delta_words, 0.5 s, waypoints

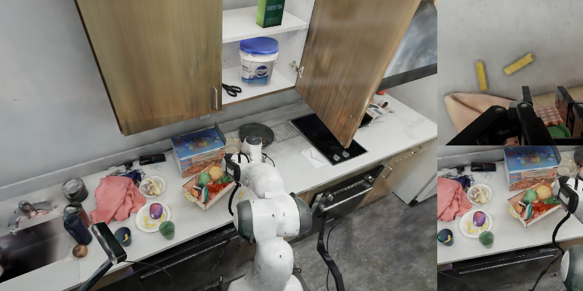R 125 1111 843, -7 99 8, -85 -2 -53, 29. Camera 1251, 0 70 71, 100 0 0

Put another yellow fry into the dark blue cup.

R right 55 down 45 away 50 tipaway 3 ccw 5 tipleft 1 open 1
